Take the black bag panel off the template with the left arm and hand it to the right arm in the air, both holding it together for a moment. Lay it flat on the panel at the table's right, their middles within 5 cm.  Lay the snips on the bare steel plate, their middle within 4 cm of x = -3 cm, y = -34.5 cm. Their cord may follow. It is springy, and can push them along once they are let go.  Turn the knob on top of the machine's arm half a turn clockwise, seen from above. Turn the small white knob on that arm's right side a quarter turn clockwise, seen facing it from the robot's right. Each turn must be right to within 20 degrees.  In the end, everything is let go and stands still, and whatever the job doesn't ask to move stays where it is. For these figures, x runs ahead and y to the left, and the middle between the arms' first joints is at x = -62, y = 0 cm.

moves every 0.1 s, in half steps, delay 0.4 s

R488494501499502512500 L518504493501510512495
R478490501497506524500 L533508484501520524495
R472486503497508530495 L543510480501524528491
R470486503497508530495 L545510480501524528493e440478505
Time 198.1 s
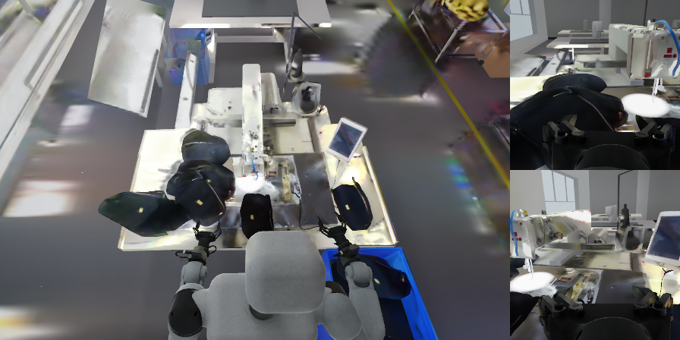C559 R590813376473523594596502527090e604782213 L450818372508530595600500492089e433794214

R470484503497506530494 L545510480499524526491e440478509
R470484503496506530500 L543508480499524526494
R474486503496508530495 L545508480501524528491
R472484503497508530500 L545510480501524528493
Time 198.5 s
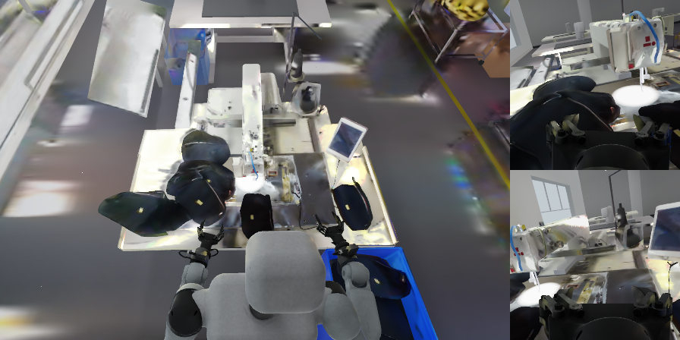C559 R586811376474520594595522522086e600784213 L457820369517531594595519477080e425791214

R470486501497508530495 L545510480499524526491
R470484503497506530500 L543506482501524528494
R470486503497506530495e484508499 L543504484501524528491
R472486503497508530500e490502499 L545508482501524526493
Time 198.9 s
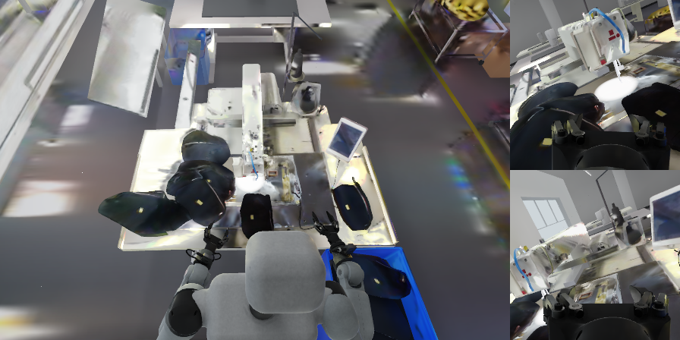C559 R580809377474517595589543516081e594788213 L465823365525535590584538461070e414788217

R468488502496506530500 L543504484501524526491
R470486501496506530500 L543508482501524528494
R470484501497506530495 L543504484503524528491
R470484501497508530495e502498498 L543508482501524526493e486508533
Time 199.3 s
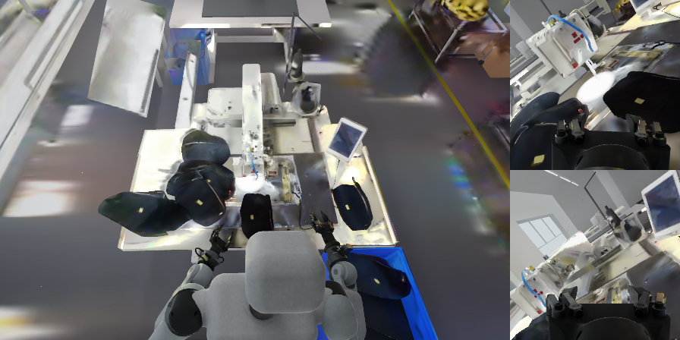C559 R575806377476514596578562511076e588790212 L473824362532541585567554449059e405785223

R472486503496508530494e516494499 L541508484501524526491e494512532
R464490500495504528500 L537508486501522526494
R468488502497504528495 L535510488501524526491
R470484503497506530500e504500502 L534512490501524528494
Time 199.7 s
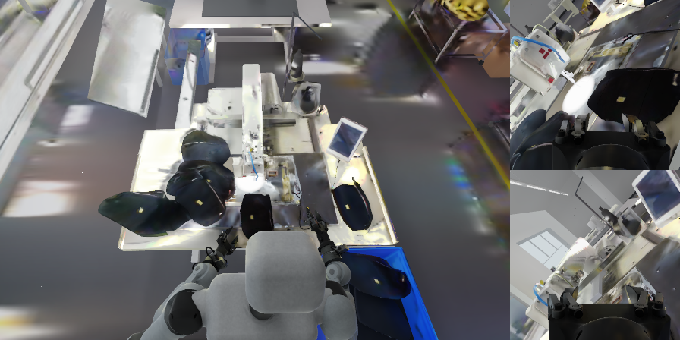C559 R570803378479511597562578505071e583792212 L482827358537548579543567439049e399785231

R472484503497508530495e518496503 L534520490501522528492e514528531
R464488500495504528500 L538526490501524526494e529534521
R466490500496504530500 L536540494499524526492
R470484503497506530500e506504506 L530548501501522528495
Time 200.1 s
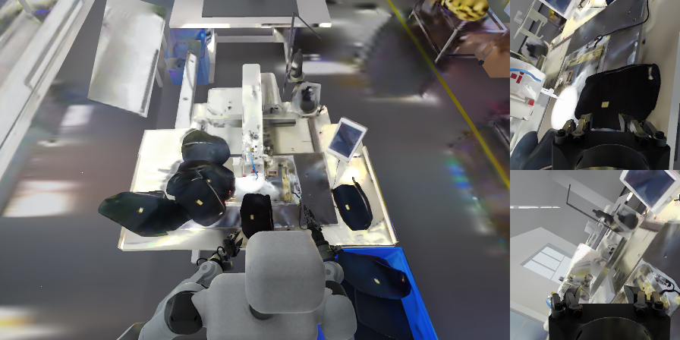C559 R564801378481509598544590500066e582792212 L488830355539556573518573434039e397788239

R474486503497506528495e522500509 L524550503501520524494e525528525
R470490499497502520495 L518548501501518520500e529526511
R478490501497504518500 L510542505501514516500
R486492501499502512500e518500507 L506524504499508510500
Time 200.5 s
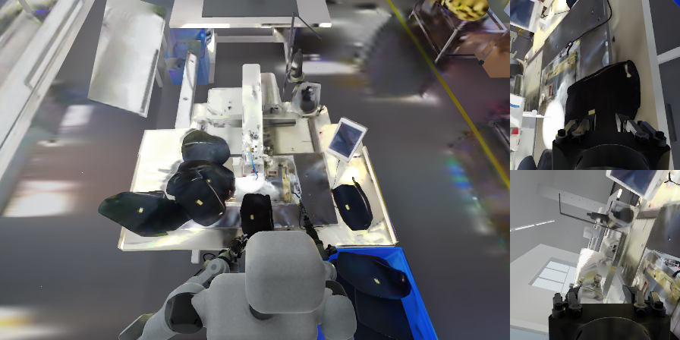C559 R559798379485508598523597496063e582793213 L495837354539563567491575434030e400793246

R490494500500502508500e530496508 L504518504500506508495
R486496501500500508500 L506518504500508508495e516512501
R486494501499500510500 L506520502500508508500e518512501
R492494500498502508500 L504516502500504508500
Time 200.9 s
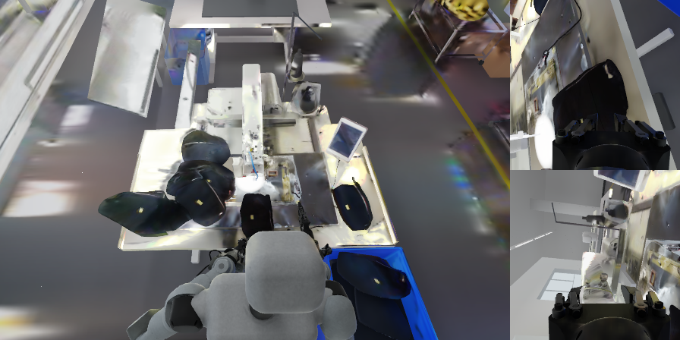C559 R555797379486508599510599493058e583793214 L498845354538568563476573436027e404797250

R492494500500502506500e514500507 L504518500498504508500
R492496500500502508500e520498507 L506514502500506506500
R488496501500500506500 L504514504500506506500
R492496500500500504500 L504512502500504506500
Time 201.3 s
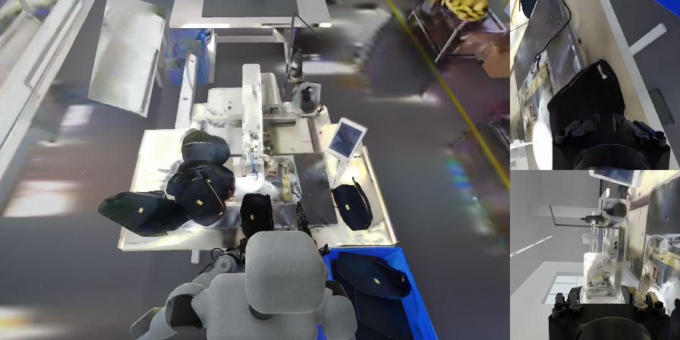C559 R553796379486508599505600493058e586793215 L499849355537570562469572438022e406799251

R496498500 L502506502
hold
hold
hold
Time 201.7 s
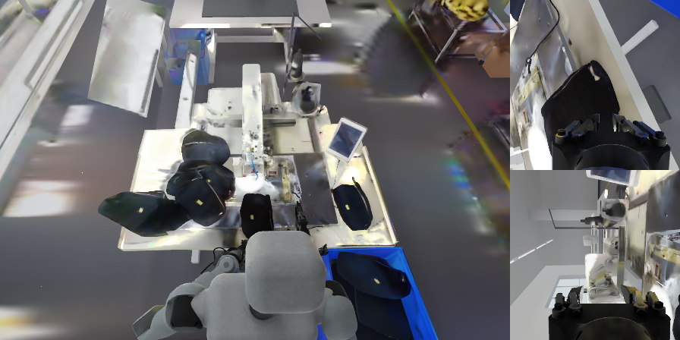C559 R551795379487507599501600493058e587793216 L499851355536571561464570439022e406800253

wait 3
L506520504500502500500
L510536505500504500500
L506532502
L506526506
L512522509500502498500
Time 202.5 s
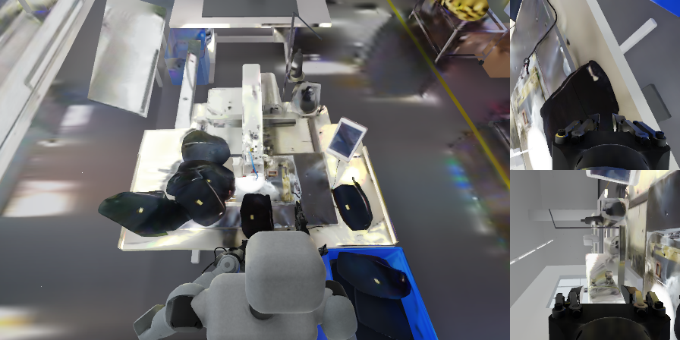C559 R551795379487507599500600493058e587794216 L500853356536571561463570440022e407800254

L510522507
L506514510
L509506512
L509502514
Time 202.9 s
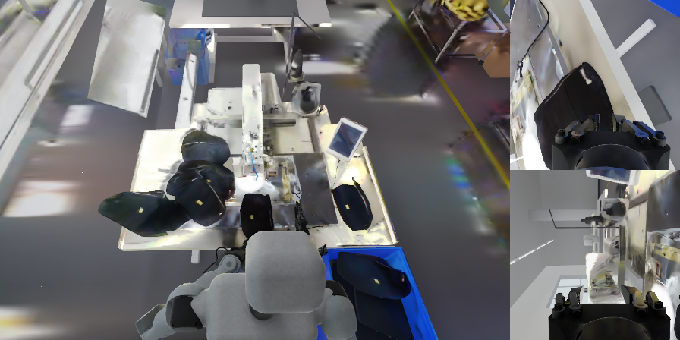C559 R551795379487507599500600493058e587794216 L502859357537571560462570440022e409801254

L508504510
L504506506500500500494
L502506502500500500494
L498508498498500500490
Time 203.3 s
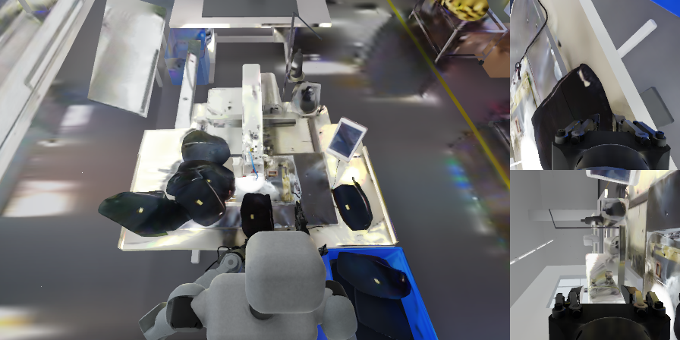C559 R551795379487507599500600493058e587794216 L504860359538571560462571440022e411803256

L498508494498500500493
L498506494500500500484
L498504496500500500485
L498504496498500500488
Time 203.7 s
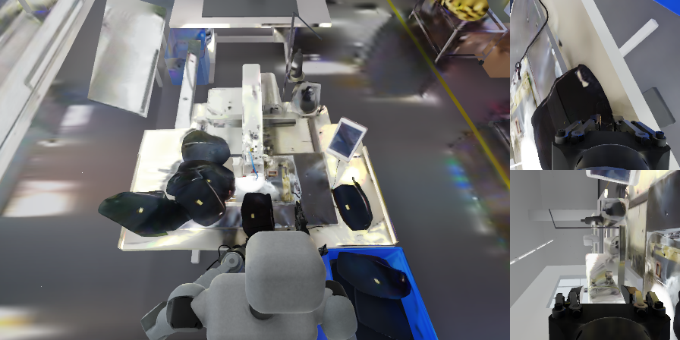C559 R551795379487507599500600493058e587794216 L504861360538571560462571440016e412803257

L498504496498500500489
L498504496500500502490
L498502498500500502490
hold
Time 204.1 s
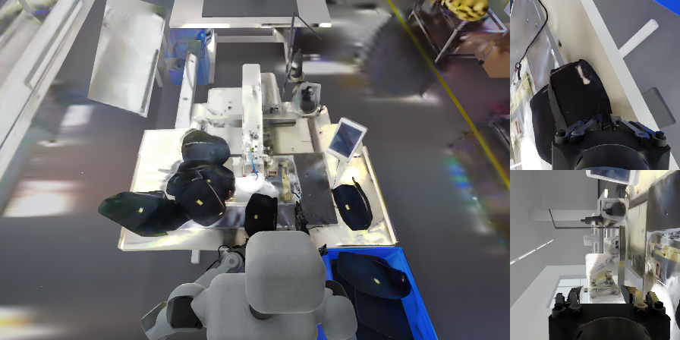C559 R551795379487507599500600493058e587794216 L504861360538571560462571440011e411803257

hold
hold
hold
L500474504
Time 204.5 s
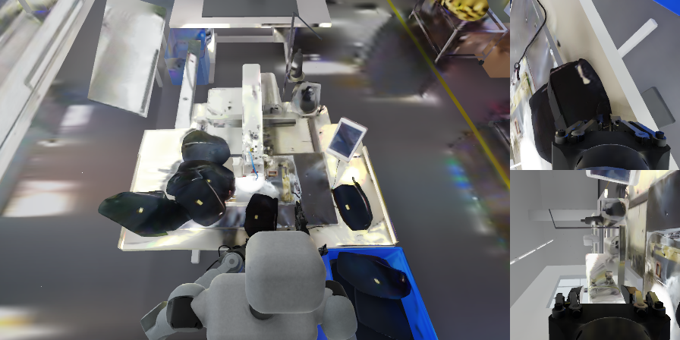C559 R551795379487507599500600493058e587794216 L504862360537571560462571440011e411803257

L500446510
L507422528
L514412537
L527406551
L537402562
L539398568504500496490
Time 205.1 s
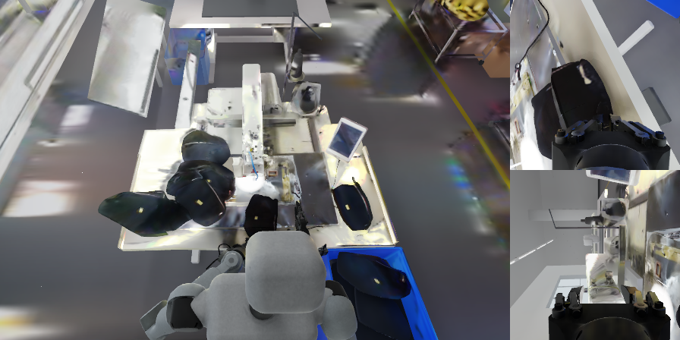C559 R551795379487507599500600493058e587794216 L504855360536573558461569439011e412804260

L539400566
L539400566506500498490
L539402566
L537406566
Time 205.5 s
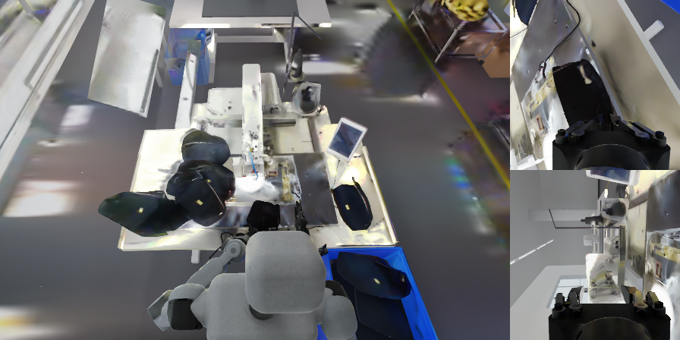C559 R551795379487507599500600493058e587794216 L510838370537573558461568438010e418807272

L537406566
L539412562e524462615
L539418560506502498490e510450614
L537430556508504500491
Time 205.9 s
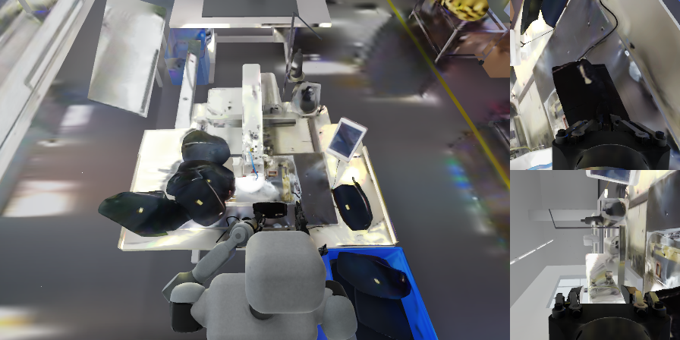C559 R551795379487507599500600493058e587794216 L517820382537572558462569439010e428807291

L540442546506504498491
L544450542506504496491e507458566
L542450544508504496491e497450568
L520468533508502500491
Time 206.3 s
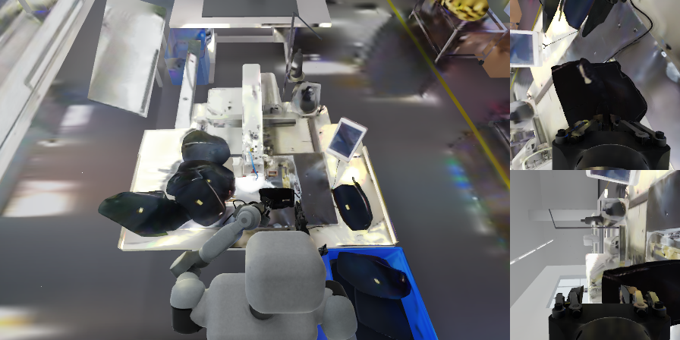C559 R551795379487507599500600493058e587794216 L525805393539571559462571441010e433800310

L507486512
L502494502
L502494504
L502492504
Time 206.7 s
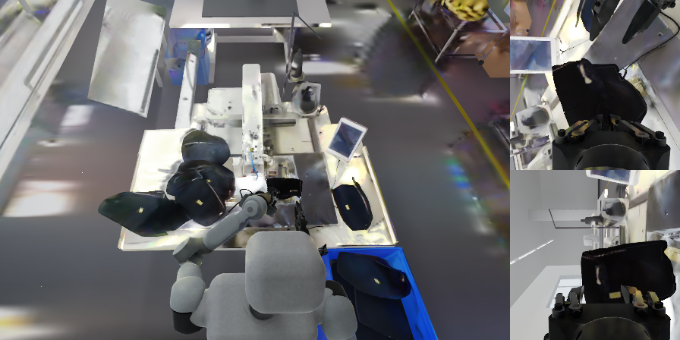C559 R551795379487507599500600493058e587794216 L532797400542568561462574444010e436794320

L502492502
L502494502
L502496502
L502496502
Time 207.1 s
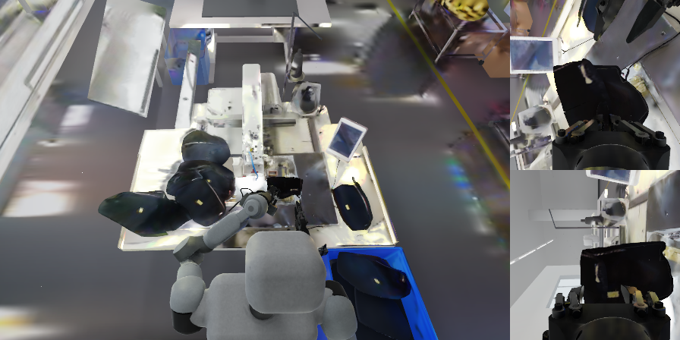C559 R551795379487507599500600493058e587794216 L532797400542568560462574444010e436794321

hold
hold
hold
hold
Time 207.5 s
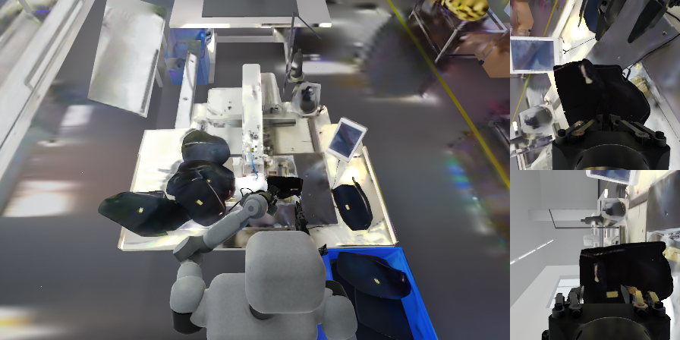C559 R551795379487507599500600493058e587794216 L532796400542567561462574444010e436794321

hold
hold
hold
hold
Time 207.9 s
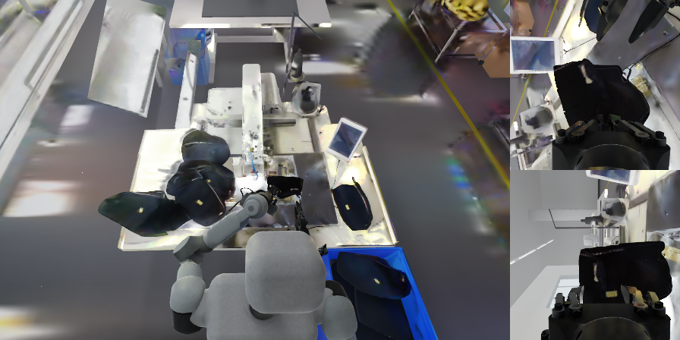C559 R551795379487507599500600493058e587794216 L532796400542567561462574445010e436794321

hold
hold
hold
hold
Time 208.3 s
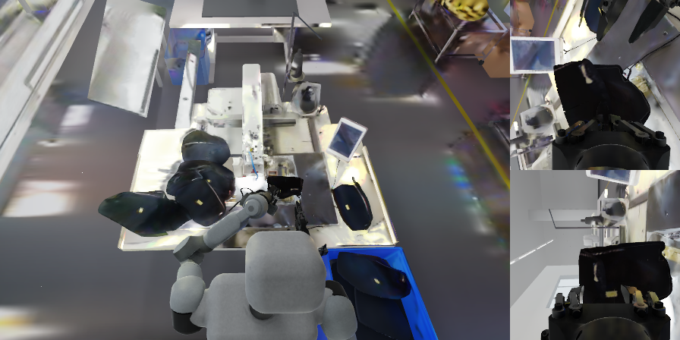C559 R551795379487507599500600493058e587794216 L532796400542567561462574445010e436794321

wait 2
R487500529
R475500555
R471494566
R480492543
R488494537
R492500538
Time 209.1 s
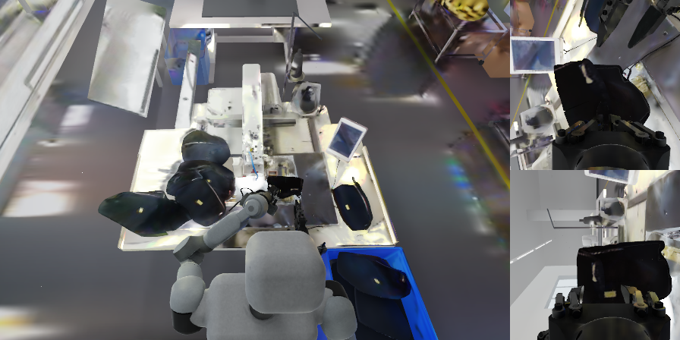C559 R549796384487508599501600492058e586797221 L532796400542567561462574445010e436794321

R492500538
R495500522
R497500516
R497502518
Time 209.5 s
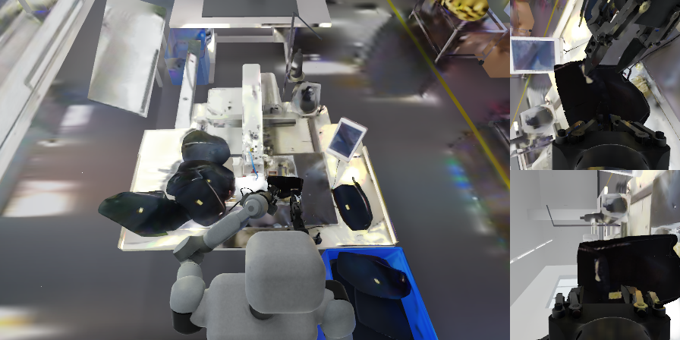C559 R546796393487508599500600492058e583804231 L532796400542567561462574445010e436794321

R497502518
R497502516
R497502516
R497500516
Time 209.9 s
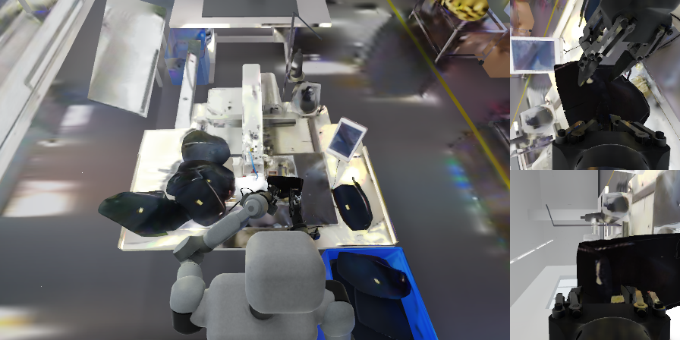C559 R545796397487507599500600493058e582807236 L532796400542567561462574445010e436794321

R495500514
R495502510
R496502504498500502460
R498502500498500500460
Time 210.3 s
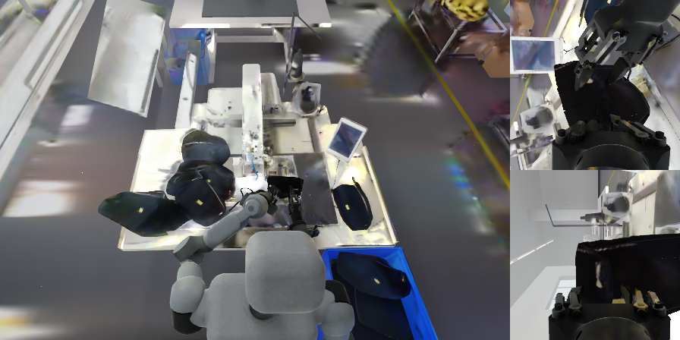C559 R545796400488507599500600493058e582808239 L532796400542567561462574445010e436794321

R500498500500500500460
R500500500500500500471
R500502500500500500481 L502500496
R500504500498500500488 L504498496
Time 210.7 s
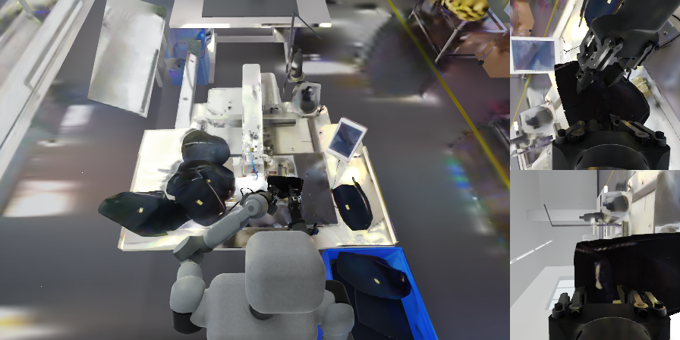C559 R544796401487508599500600492029e581809241 L532796400542567561462574445010e436794321

R500504500498500500490 L504498496
R500502500500498500491 L504498498
R498502498500498500491
hold
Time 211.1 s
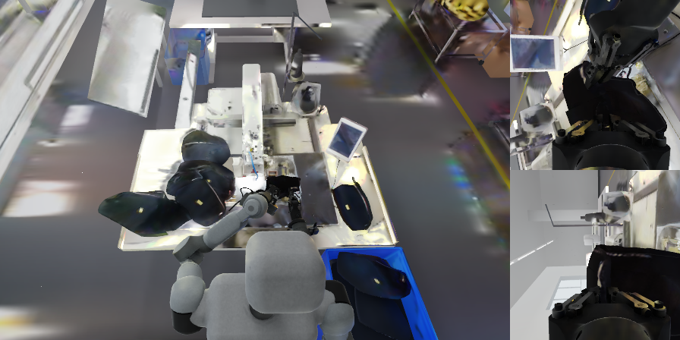C559 R545796401488507599500600493010e581809241 L532797400541568561462574444010e436794321

hold
hold
hold
hold
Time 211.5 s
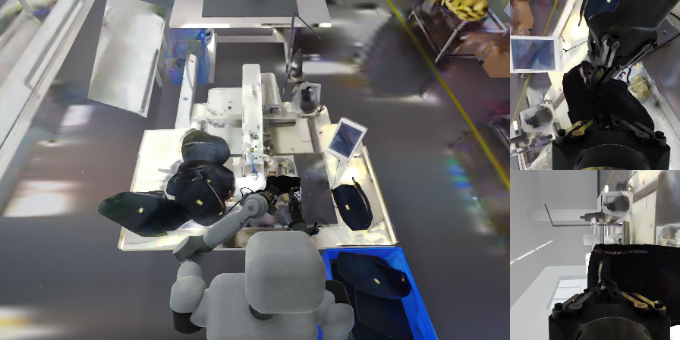C559 R545796401487507599500600493010e581809241 L532796400542567561462574444010e436794321

L500498500500500500527
L500498500500500500527
L496500502500500500520
R504496502 L490504506500498502505
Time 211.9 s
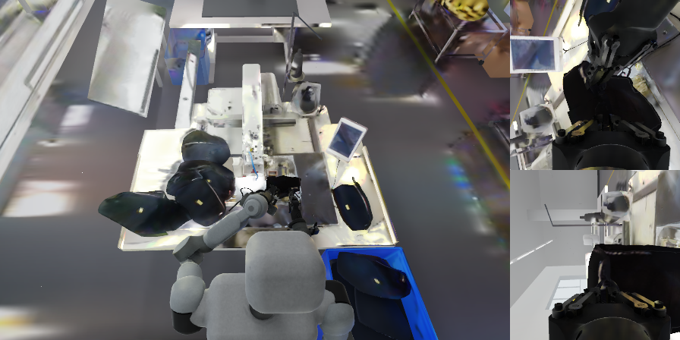C559 R545796401487507599500600492010e581809241 L532796400542567561462574444010e436794321

R506494502 L490506504
R504494502 L494504502
R504494502 L496504500
R504494502 L481486483500500500509
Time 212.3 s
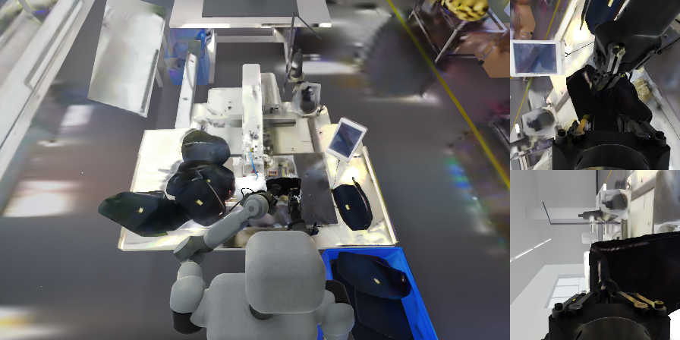C559 R544797401486508599500600492009e581809241 L533795400543567561462574445035e436794321

R504496502 L464468464500500500509
R502496502 L462456458502500498506e450476506
R529500513500502500492 L456478464506498496500e435486485
R557502521500504500492 L443500473510494496500
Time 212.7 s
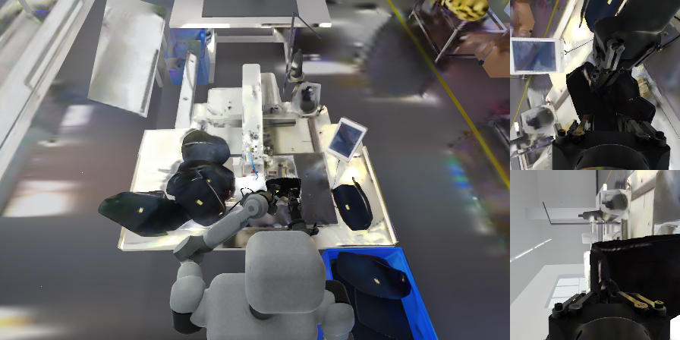C559 R544797401486508599500600492009e581809241 L531795399542568561461574445038e434793321

R573504526500506498492 L440518469510494496500
R547502518 L465510480506496496500
R545502520 L463512480506496496500
R557504523500502500492 L449514481508496494500
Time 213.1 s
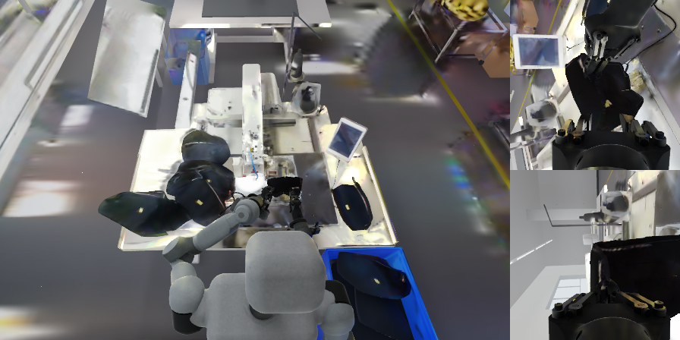C559 R549796403488508599499600492009e583809242 L521791392541564564464576446044e424791317

R576504528500506498492 L437526475508494496500
R547504518 L463514482506496498500e479518435
R547502518500504500492 L463516480504496496500e482520427
R557504523498504500492e525496517 L451516478508496494500
